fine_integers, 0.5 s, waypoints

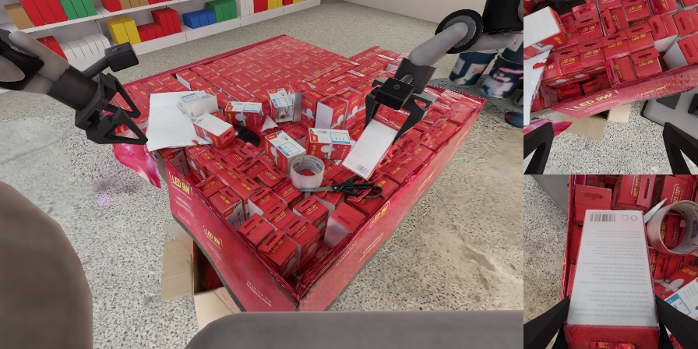R 483 -175 181, -18 24 -95, 65 75 7, 56. L 471 298 213, 25 -52 -82, -90 -43 -1, 89. Base. Camera 68 61 500, 69 1 -73, 0 -100 -1
48331,-17465,18078,-9917,-26987,-2390,5570,47057,29784,21294,23030,-14628,7324,8898,0,0,0

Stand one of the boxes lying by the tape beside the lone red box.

43213,-13315,17120,-2197,-30252,-1140,5329,47068,29797,21293,23034,-14634,7327,8897,-14,-16,2
